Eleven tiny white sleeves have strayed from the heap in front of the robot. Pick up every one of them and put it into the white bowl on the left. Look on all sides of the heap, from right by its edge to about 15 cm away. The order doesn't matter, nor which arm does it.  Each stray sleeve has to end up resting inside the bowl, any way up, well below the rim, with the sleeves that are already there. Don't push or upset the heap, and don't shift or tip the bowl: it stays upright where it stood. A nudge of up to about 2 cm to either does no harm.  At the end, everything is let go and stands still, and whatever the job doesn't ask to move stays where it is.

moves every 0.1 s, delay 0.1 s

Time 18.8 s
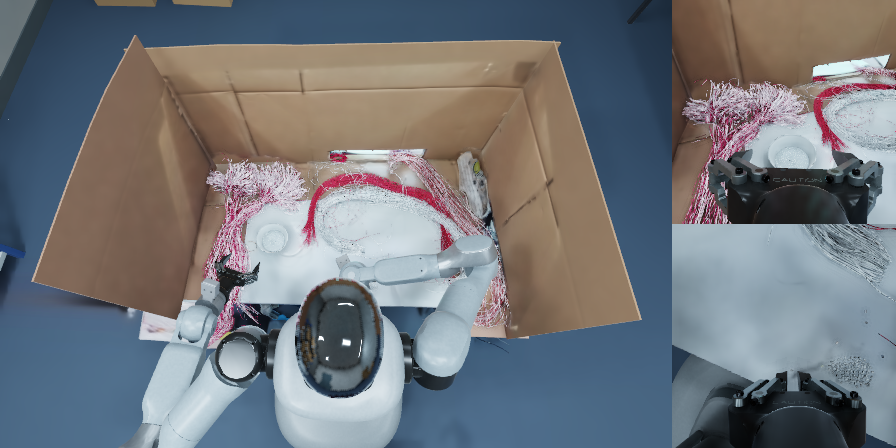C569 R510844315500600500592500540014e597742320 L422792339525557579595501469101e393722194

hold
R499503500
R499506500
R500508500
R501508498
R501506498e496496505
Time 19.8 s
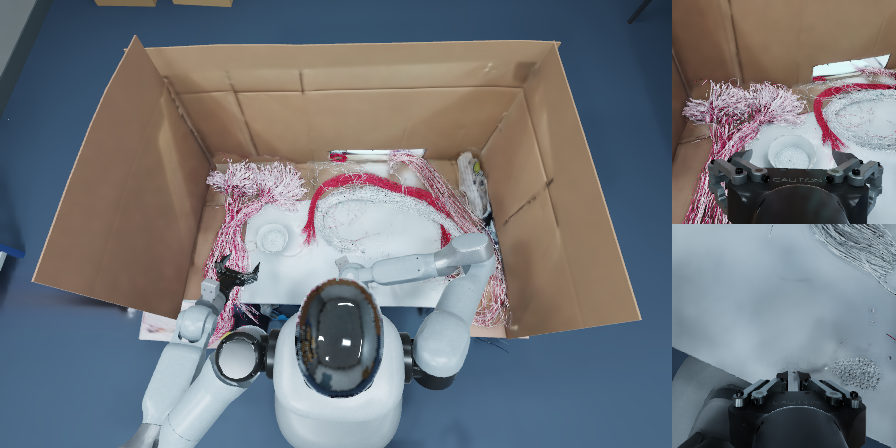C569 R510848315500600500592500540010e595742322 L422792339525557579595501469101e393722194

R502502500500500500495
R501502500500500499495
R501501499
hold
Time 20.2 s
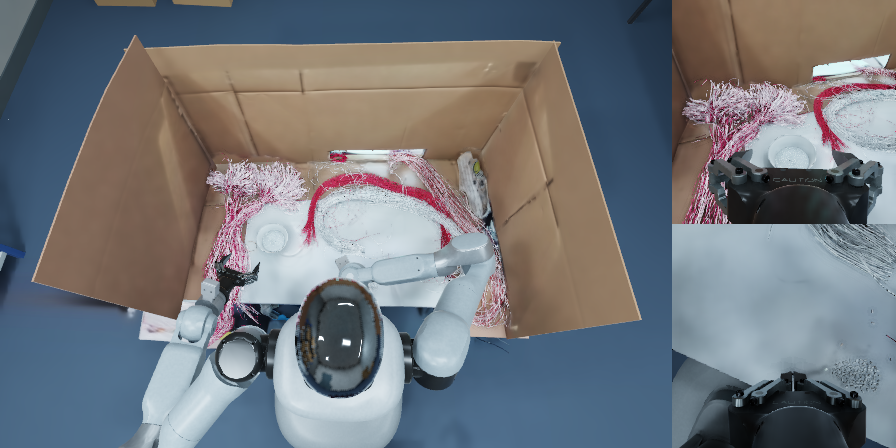C569 R510848315500600500592500540004e595742322 L422792339525557579595501469101e393722194

hold
hold
R501501499500500500508
hold
hold
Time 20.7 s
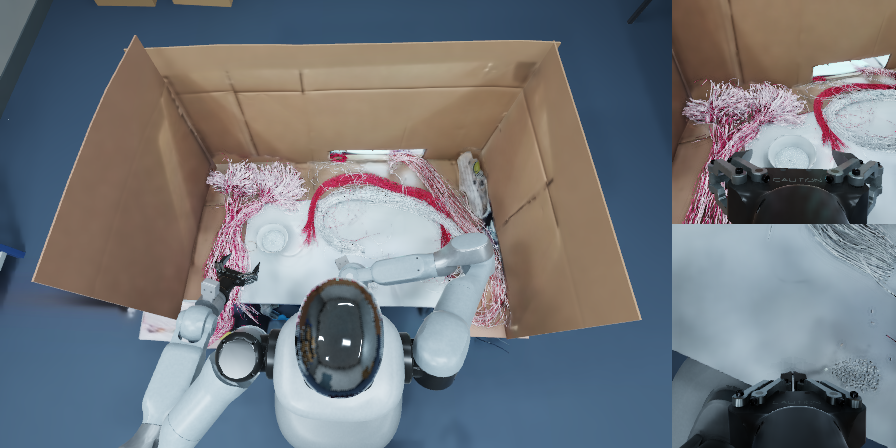C569 R510848315500600500592500539004e595742322 L422792339525557579595501469101e393722194

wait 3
R499495501
R497489502
R486480511502499502500
R475473518505498505500
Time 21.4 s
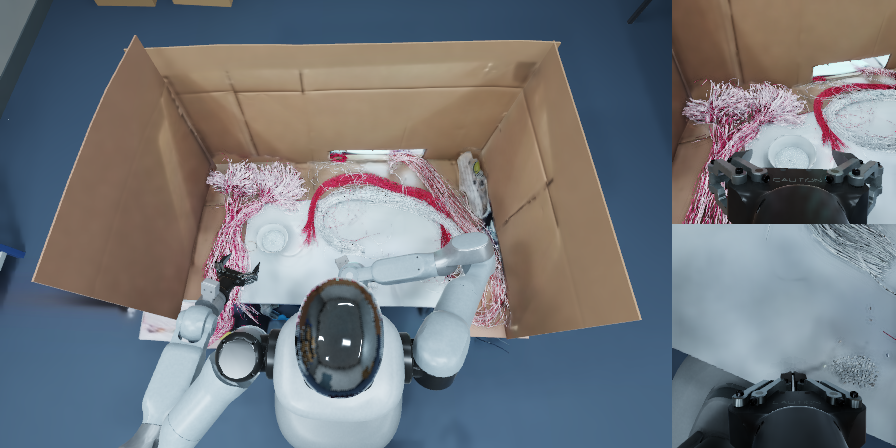C569 R509845315500600500592500539004e594741323 L422792339525557579595501469101e393722194

R462471527508496508500
R453472533509495509500e482492515
R446476538510495510500
R444480541511496511500
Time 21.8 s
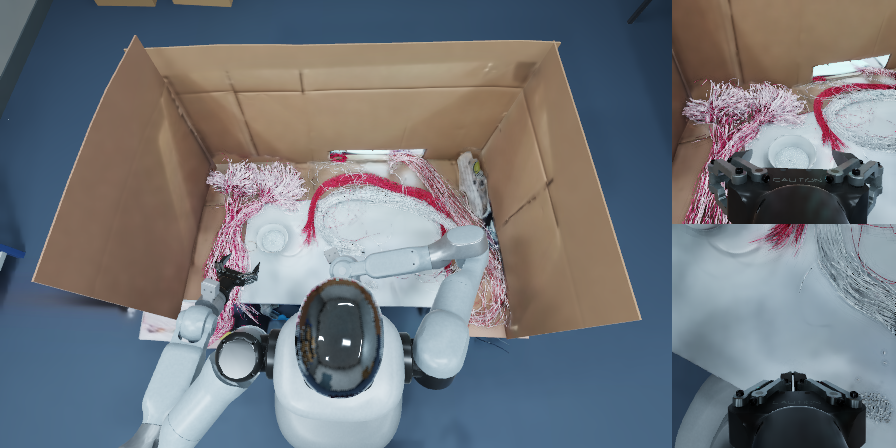C569 R490835327487599511589507545004e588739327 L422792339525557579595501469101e393722194

R444484540511496510500
R444486541511496510500
R443490542511496511500e475517502
R444493542511496510500e475521499
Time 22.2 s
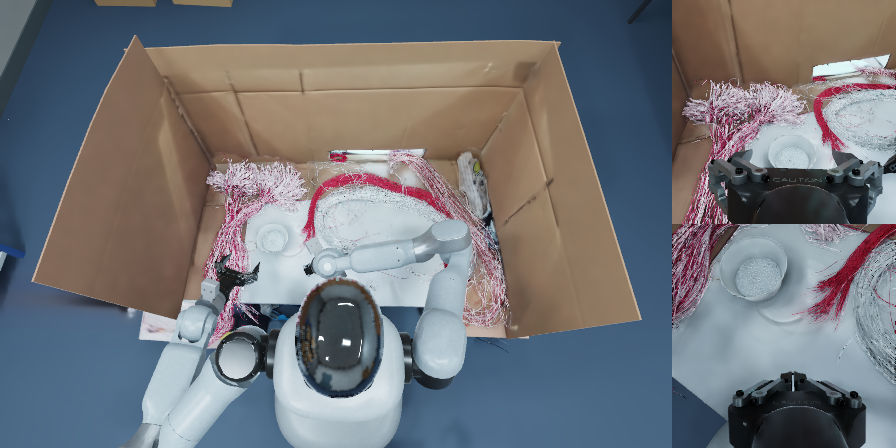C569 R467829344471592525584513553004e577741331 L422792339525557579595501469101e393722194

R443499537509496510500
R443501539510496510500
R449508539509497509500
R454514535508497508500e471524492
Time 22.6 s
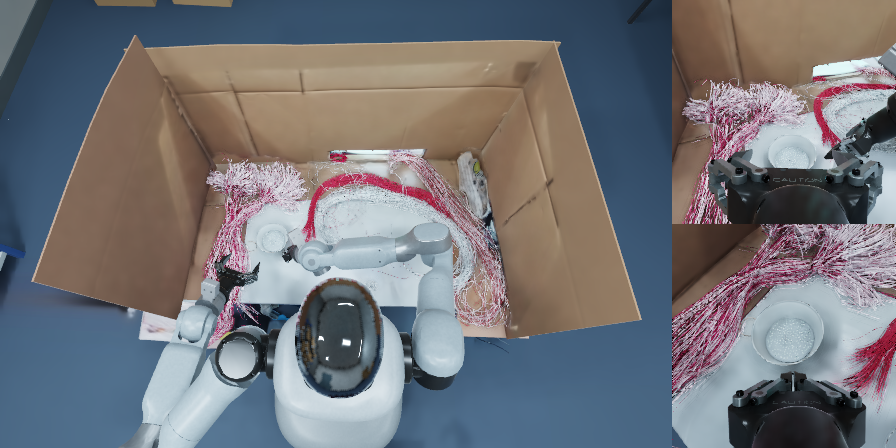C569 R443830358455582534578518560004e566748330 L422792339525557579595501469101e393722194

R466519528505499504500e473525489
R475523519
R484516514
R492512509
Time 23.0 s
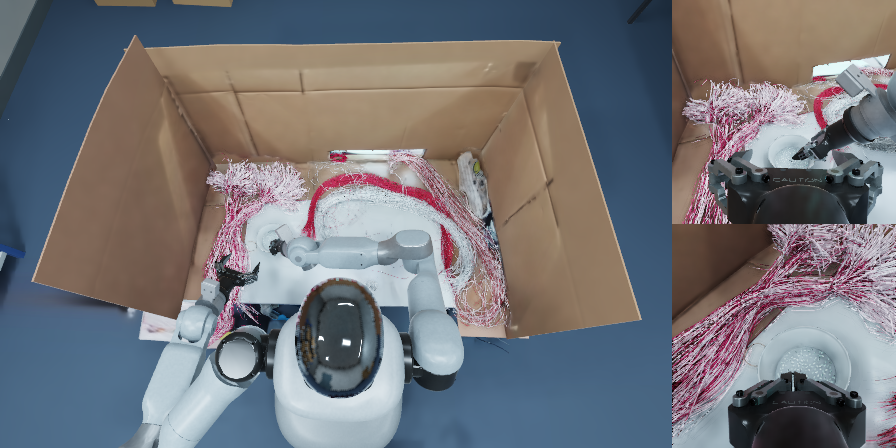C569 R431838366452579537577518562004e556754328 L422792339525557579595501469101e393722194

R497507503
R497501501e499506496
R498498501e501505497
R498497500
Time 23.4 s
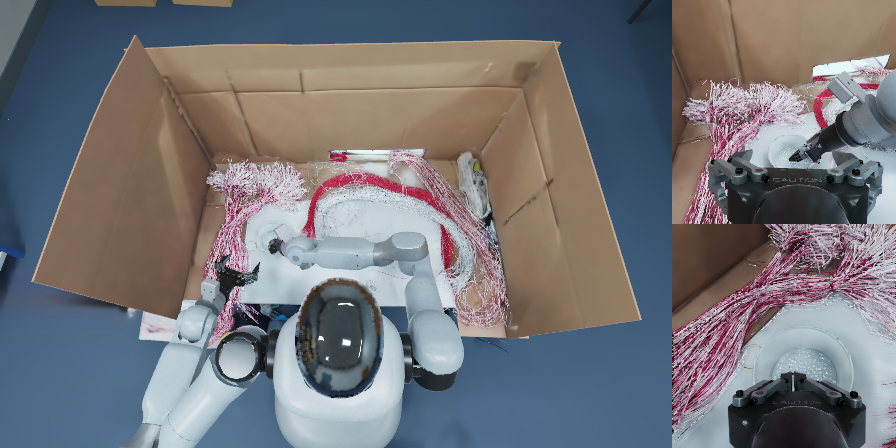C569 R431840367452580537577518562004e554756327 L422792339525557579595501469101e393722194

R499497502
R499497501
R498497501
R499497501
R499498501
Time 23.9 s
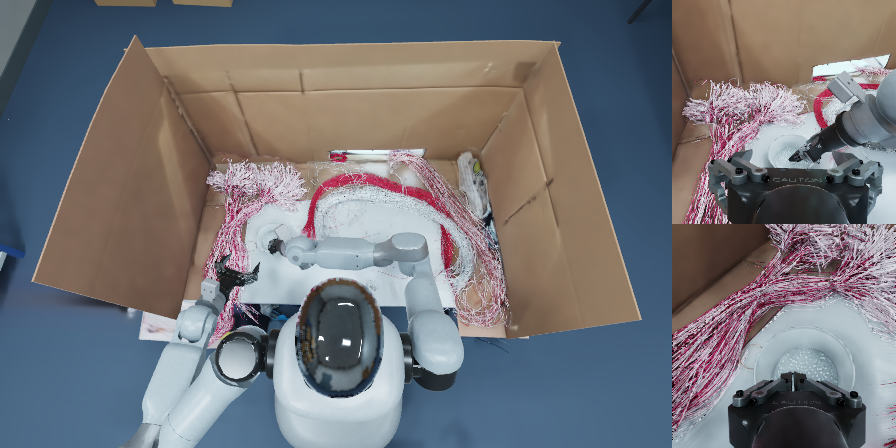C569 R431840367452579537577518561004e554756327 L422792339525557579595501469101e393722194

hold
hold
R500499500500500500514
R500499500500500500510
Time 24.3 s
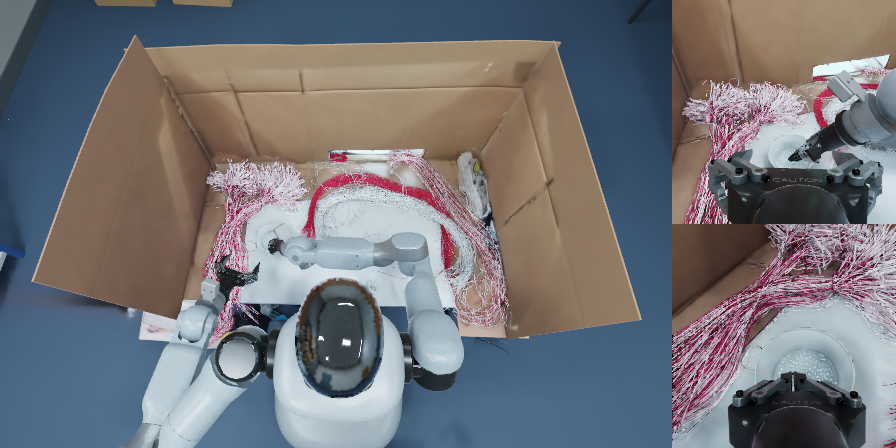C569 R430840367452579537577518561007e554756327 L422792339525557579595501469101e393722194

R503493498500500500507
R507487496
R520480489499498498500
R532477482498496496500
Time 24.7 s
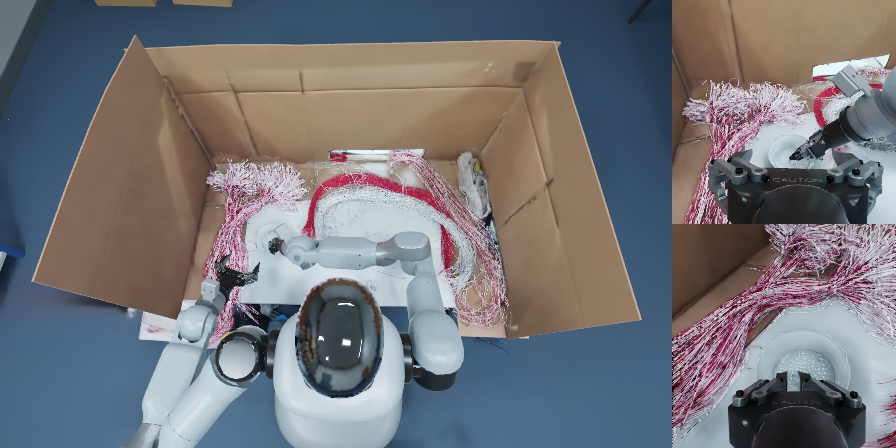C569 R435835365453581536577517562014e560754328 L422792339525557579595501469101e393722194

R545479474497492493500e542484502
R554483467495488489500e543477504
R559489465495488487500
R559492466496488488500
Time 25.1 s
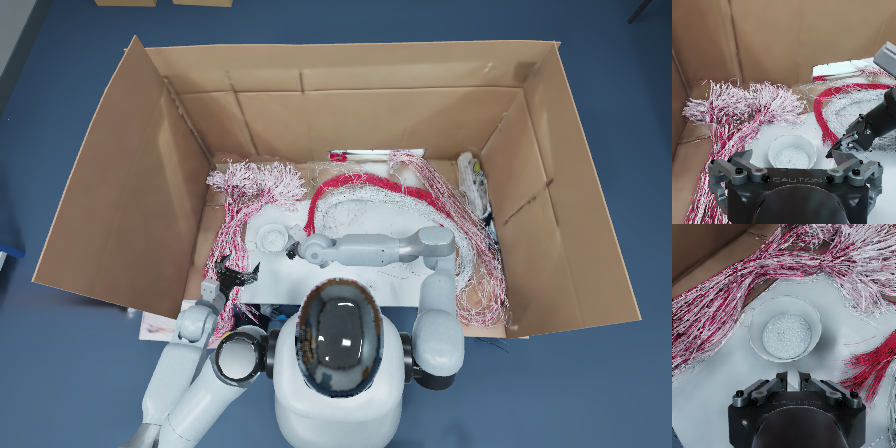C569 R457829354462589525570510571014e575745329 L422792339525557579595501469101e393722194

R560500463495487487500
R561502465495488487500e527455508
R560505465495488487500e517440515
R563508468495487486500
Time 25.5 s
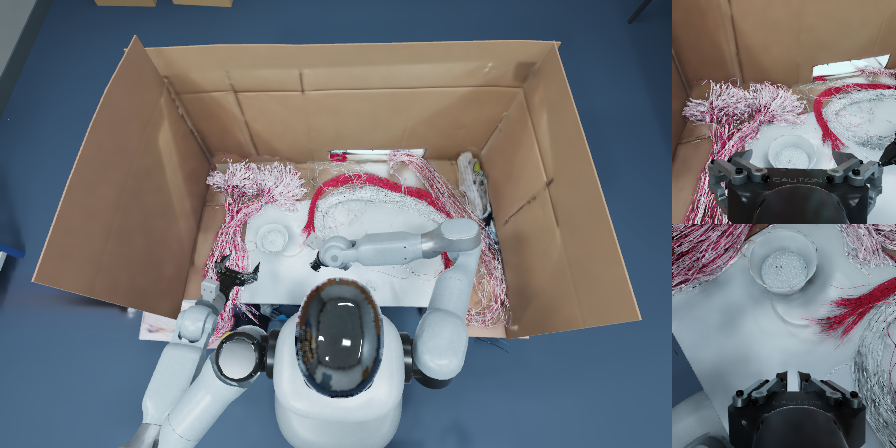C569 R482830339476596512557504582014e586730331 L422792339525557579595501469101e393722194

R563512468495488486500
R562514468495488486500e496449510
R555516470495489487500e489458510
R550517476496490488500
